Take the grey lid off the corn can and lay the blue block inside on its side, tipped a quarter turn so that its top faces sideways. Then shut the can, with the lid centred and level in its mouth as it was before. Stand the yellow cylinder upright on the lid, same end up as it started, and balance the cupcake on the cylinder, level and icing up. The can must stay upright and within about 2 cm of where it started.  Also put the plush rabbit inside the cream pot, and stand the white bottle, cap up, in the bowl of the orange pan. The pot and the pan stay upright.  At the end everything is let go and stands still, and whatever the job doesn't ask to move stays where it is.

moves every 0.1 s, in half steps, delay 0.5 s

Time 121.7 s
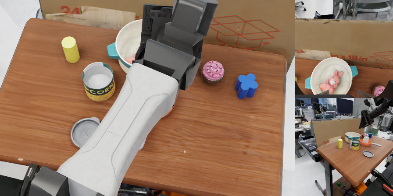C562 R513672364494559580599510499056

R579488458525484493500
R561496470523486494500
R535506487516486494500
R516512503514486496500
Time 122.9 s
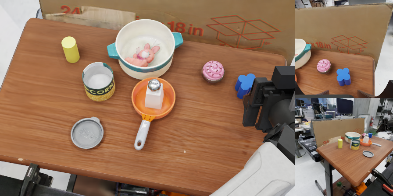C562 R552682344487542590599511509056

R491500508
R491498508
R490498507
R490496507
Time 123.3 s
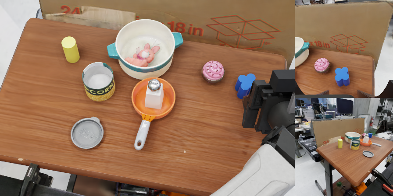C562 R552685345487541590599510510056

R490496507
R490496505
R494496505
R498496501
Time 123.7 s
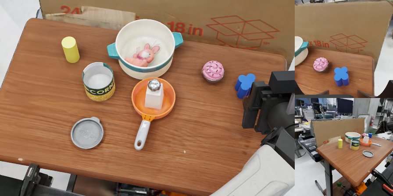C562 R553686345487541590599509510056

hold
hold
hold
hold
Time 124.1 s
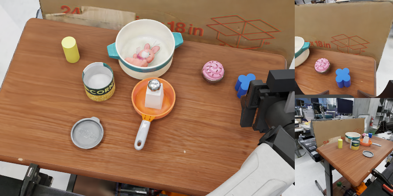C562 R551686346486540590599509512056

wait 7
R500504508502498499500
R499510518504496495500
R497518532509494490500
R494528544512492487500
R492530550513492485500
R490530549513492485500
R493528540510494488500
R500524529509496490500
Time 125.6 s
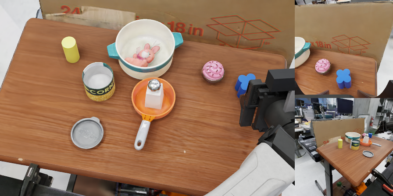C562 R551686347485539591599508512056

R503522520506498493500
R505518512504498495500
R504514509
R502510509
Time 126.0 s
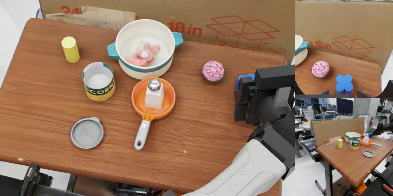C562 R549690353484536592599503516056

R504504509
R504500509
R504498509
R504498509
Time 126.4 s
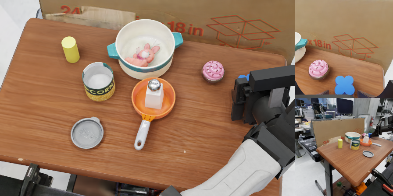C562 R549694354484535592599501517056

R502498509
R502498507
R498500506
R499500504
hold
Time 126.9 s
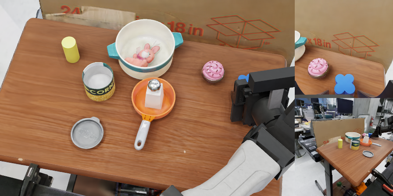C562 R549695355484535592599501517056

hold
hold
hold
hold
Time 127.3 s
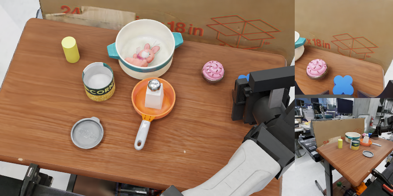C562 R550695355484534593598499517056

R500500500500500500495
R500500500500500500495
R500500500500500500489
R500500500500500500489
R500500500500500500489
R500500500500500500489
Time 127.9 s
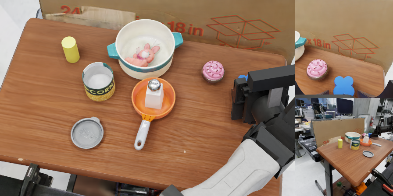C562 R549695356484534593598499518054

R501500498500500500495
R501500498500500500489
R501500498500500500495
R501500498500500500495
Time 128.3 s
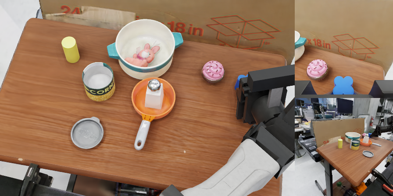C562 R549695356484534593598499518036

R500484500500500500495
R501466498502500499505
R500434500503500497500
R498402499506500493500
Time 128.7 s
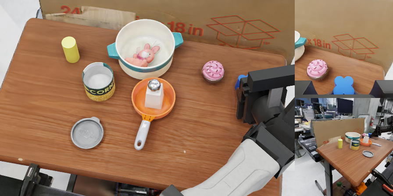C562 R549695356483534593598499518034

R488364497501502488500
R478328496497504480500
R459328490484506470500
R440350485471506464500
R425416466451506461500
R419478448434506460500
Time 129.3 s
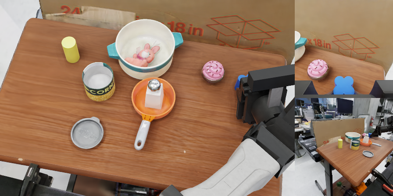C562 R549693355483535592598500518033

R425530420422502461500
R433554400414500460500
R443552381412494458500
R450534371415488457500
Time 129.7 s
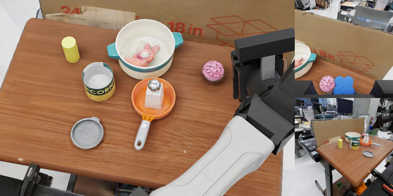C562 R541670356489544589597485519033

R455512368419480456500
R459496369423474457500
R466484374425470457500
R470480375425466457500
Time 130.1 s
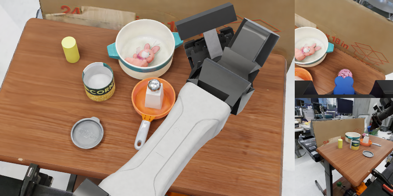C562 R527678350497573568592476530033

R474474380427462458500
R478470383426460460500
R486468398433462464500
R493470410439462468500
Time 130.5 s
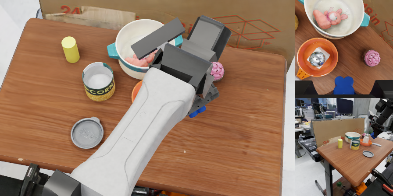C562 R519683338504591540584475549033

R502480430451470473500
R507490446462476479500
R512500464476486483500
R513510477485492487500
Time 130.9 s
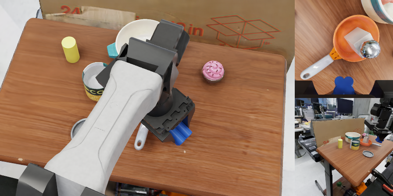C562 R512686325515599508567484572033

R512516487490496491500
R510520493492498491500
R509522492493498494500
R505522489491500495500
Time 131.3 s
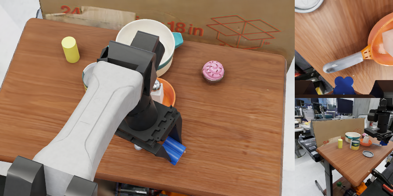C562 R510688317524596489554496584033

R503514488493500496500
R503508488493500496500
R505500489495500494500
R505498489495500494500
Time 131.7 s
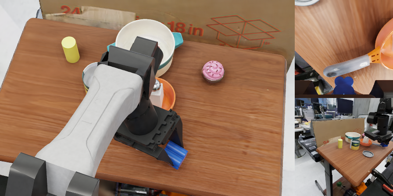C562 R511691316527595487552497585033

R503498488495500494500
R503498488495500494500
R503498488495500496500
R500498492
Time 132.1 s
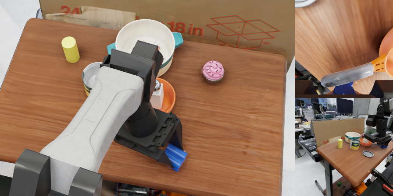C562 R512693316526595485552499585033

R500496494
R499498496
R501498496
hold
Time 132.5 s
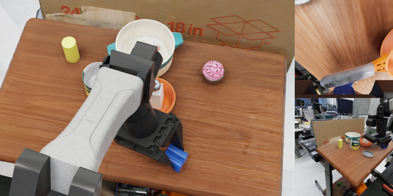C562 R512693316528595484552499586033

hold
hold
hold
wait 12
R499498502502500501524
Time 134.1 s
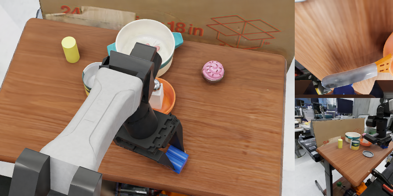C562 R512694315529594483551499586033

R499498502502500501524
R499498502500500500516
R499496504
R501496502
R503496505
R503496505
